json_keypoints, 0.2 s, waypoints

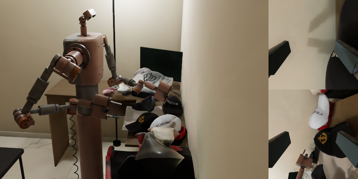R 260 -229 162, 98 -2 -17, -18 -13 -98, 78. L 630 144 109, 91 -24 -35, -34 9 -94, 78. Camera 528 -1772 873, -10 93 -34, 99 11 0
{"right": {"points": [141.9, -226.9, 183.2, 268.6, -222.4, 209.9, 251.4, -235.6, 114.4]}, "left": {"points": [520.7, 173.1, 150.2, 613.1, 148.6, 62.8, 645.9, 140.2, 154.7]}}

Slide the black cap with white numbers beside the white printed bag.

{"right": {"points": [141.8, -224.9, 182.9, 268.5, -220.4, 210.0, 251.5, -233.2, 114.3]}, "left": {"points": [520.8, 184.4, 150.2, 612.8, 160.9, 62.0, 646.3, 152.1, 153.7]}}
